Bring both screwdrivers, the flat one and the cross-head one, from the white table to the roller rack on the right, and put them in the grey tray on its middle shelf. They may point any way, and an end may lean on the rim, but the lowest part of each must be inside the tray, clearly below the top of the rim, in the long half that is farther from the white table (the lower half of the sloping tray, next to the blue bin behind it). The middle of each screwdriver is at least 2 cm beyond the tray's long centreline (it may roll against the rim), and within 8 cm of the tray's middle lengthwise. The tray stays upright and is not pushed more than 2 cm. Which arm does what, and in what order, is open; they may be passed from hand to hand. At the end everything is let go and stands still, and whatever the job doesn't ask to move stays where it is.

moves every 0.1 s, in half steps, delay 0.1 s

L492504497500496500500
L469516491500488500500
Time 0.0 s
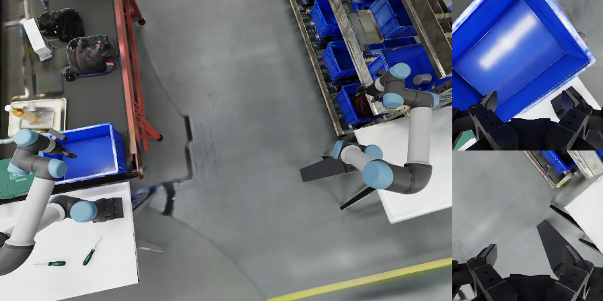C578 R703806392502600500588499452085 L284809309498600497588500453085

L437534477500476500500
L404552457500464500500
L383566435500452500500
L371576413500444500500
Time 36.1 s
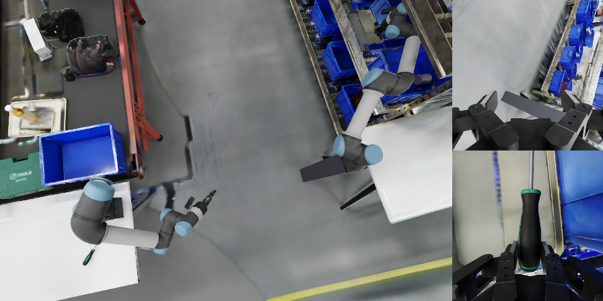C578 R777854545512597523598485511029 L484846255548564560540423550085

R498512500
R498512500
R498510500
R498508500
R498506502
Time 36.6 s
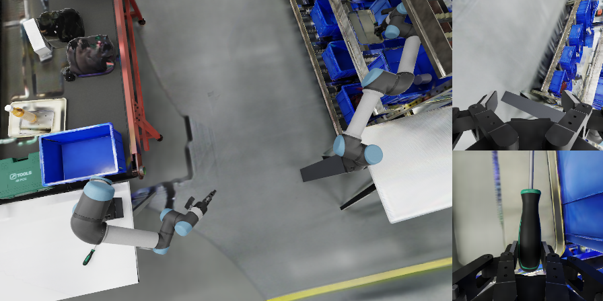C578 R777855545512597522598485511029 L484846255548564560540423550085

R500504502
hold
hold
hold
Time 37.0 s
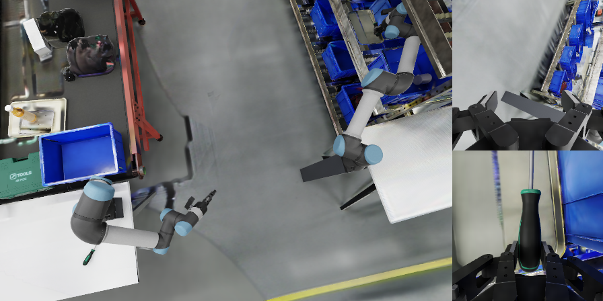C578 R777856545512597522598485511029 L484846255548564560540423550085

R506510501
R511520504500502498490
R515528505
R517528505501500496490
R517524505
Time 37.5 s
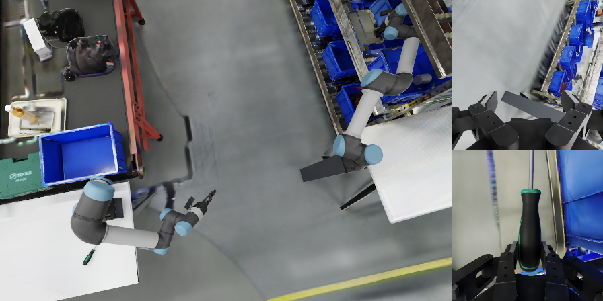C578 R778860546513597522598484510029 L484846255548564560540423550085

R519524505501500496490
R522526504501502496490
R522530504
R522530504501500496490
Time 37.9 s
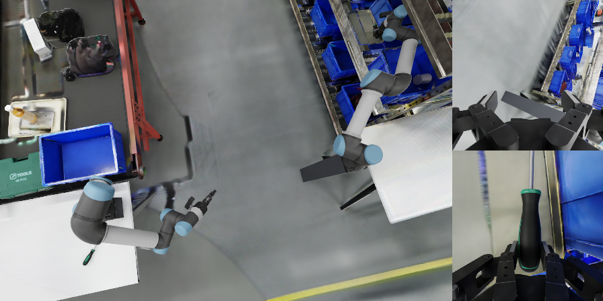C578 R781864547515596523598482510029 L484846255548564560540423550085

R520528503
R514518502
R510512500
R506506499
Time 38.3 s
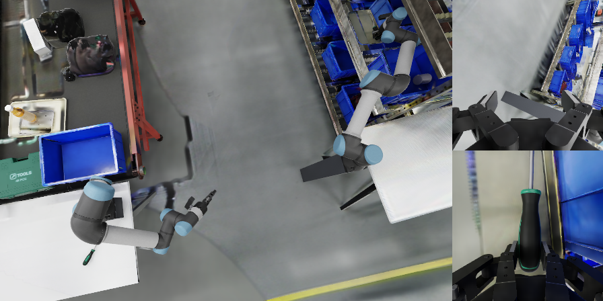C578 R783868548516596523598481510029 L484846255548564560540423550085

R506504499
R504500501500500498517
R504498501500500498517
R504496499500500498517
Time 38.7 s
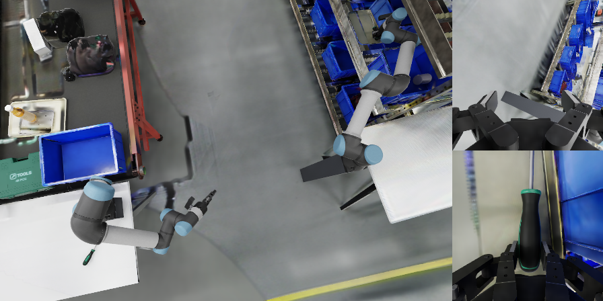C578 R783869548517596523598481510036 L484846255548564560540423550085

R502496498500500498510
R502492500
R502486500
R500474500
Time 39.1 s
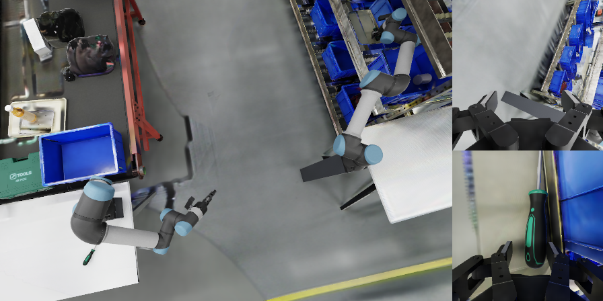C578 R784869547517596523597480510046 L484846255548564560540423550085

R498470498
R498460498
R496458497
R496456497500500500510
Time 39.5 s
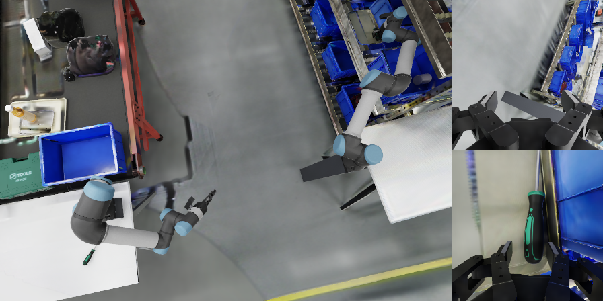C578 R783865547517596523598480510046 L484846255548564560540423550085

R496456497500500500510
R496454497500500500509
R496462497
R498470500
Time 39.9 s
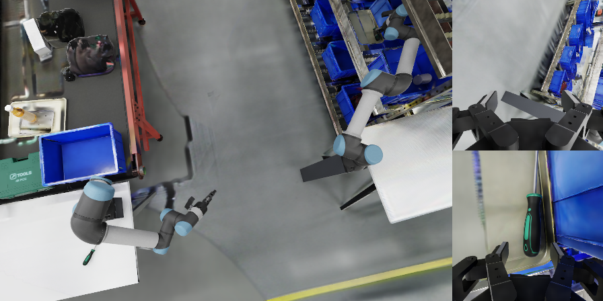C578 R783859546517596522598481511056 L484846255548564560540423550085

R498482500
R498486502
R498488500
R500486502
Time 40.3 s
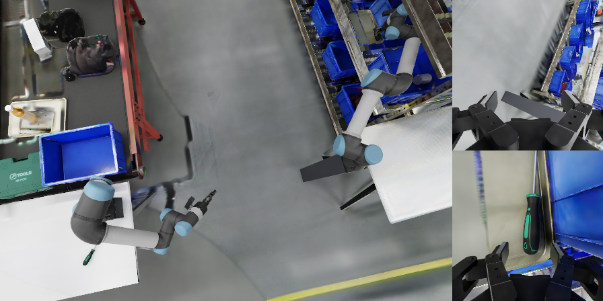C578 R783857546517596522598481511056 L484846255548564560540423550085

R498492500
R500492502
hold
hold
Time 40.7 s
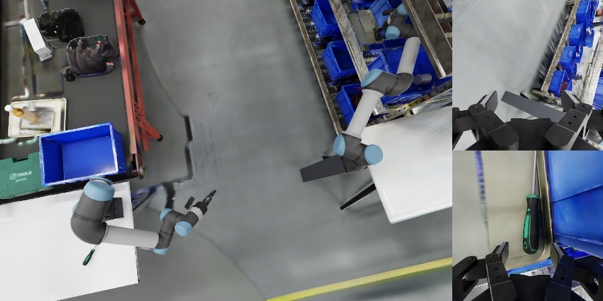C578 R783856546517596522598481510056 L484846255548564560540423550085

hold
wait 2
R490500500
R459490503501498496500
R416476506501494492500
